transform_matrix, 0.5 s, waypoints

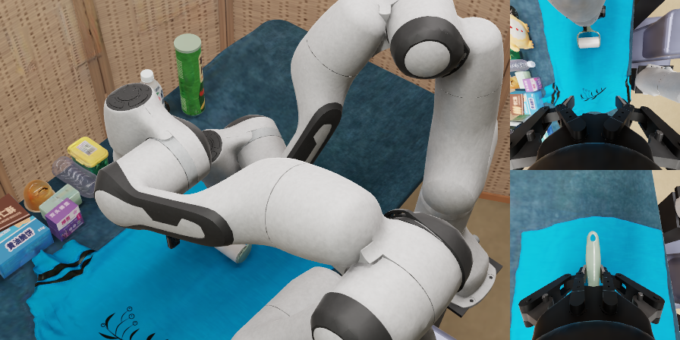R 351 -27 75, 2 -37 -93, -100 -4 -1, 25. L 322 243 295, -2 0 -100, -100 1 2, 85. Camera -307 655 1317, 44 -47 -76, -73 -68 0
right matrix: 0.034 -0.999 0.022 0.351 -0.929 -0.039 -0.368 -0.027 0.368 -0.008 -0.930 0.075; gripper: 0.025
left matrix: -0.008 -1.000 -0.020 0.322 -1.000 0.008 -0.004 0.243 0.004 0.020 -1.000 0.295; gripper: 0.085

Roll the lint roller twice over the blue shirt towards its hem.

right matrix: 0.036 -0.999 0.012 0.352 -0.924 -0.038 -0.381 -0.027 0.382 0.002 -0.924 0.069; gripper: 0.000
